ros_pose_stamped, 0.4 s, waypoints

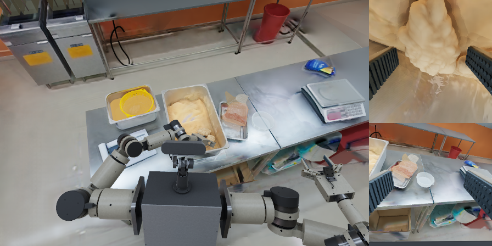R 170 -523 442, 93 0 -36, 11 -96 26, 76. L 452 -165 57, 41 -53 -74, 63 75 -19, 72. Camera -183 1 1189, 56 0 -83, 3 -100 2
right_pose: {position: {x: 0.1695, y: -0.5225, z: 0.4420}, orientation: {x: 0.816, y: 0.119, z: 0.560, w: 0.079}}
right_gripper: {position: 0.0756}
left_pose: {position: {x: 0.4518, y: -0.1648, z: 0.0569}, orientation: {x: 0.287, y: 0.888, z: -0.204, w: 0.296}}
left_gripper: {position: 0.0719}

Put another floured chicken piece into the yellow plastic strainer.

left_pose: {position: {x: 0.4518, y: -0.1643, z: 0.0569}, orientation: {x: 0.287, y: 0.888, z: -0.205, w: 0.295}}
left_gripper: {position: 0.0522}
